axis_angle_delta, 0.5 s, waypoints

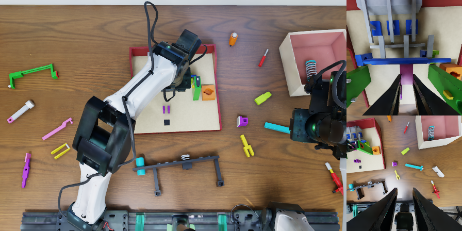R 220 -267 269, 36 -2 -93, -7 -100 0, 31. L 407 24 75, 21 0 -98, 2 -100 1, 23. Camera 24 27 900, 32 0 -95, 0 -100 0

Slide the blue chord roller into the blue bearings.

right position: 0.0 0.0 0.0; rotation: -0.74 -0.28 -0.61 0.1; gripper: 3.0
left position: 0.3 0.6 -0.8; rotation: 0.47 0.12 0.88 1.0; gripper: 0.0
